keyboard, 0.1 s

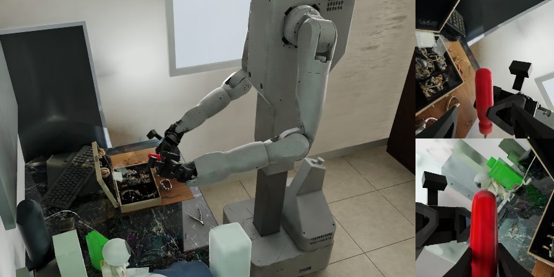R -208 1125 1496, -27 1 -96, -56 81 17, 24. L -205 1092 1434, -59 23 78, 32 -81 48, 54. Base. Camera 1304, 0 56 83, 100 0 0

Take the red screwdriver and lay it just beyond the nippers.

R> x24 L> a6 f2 w9
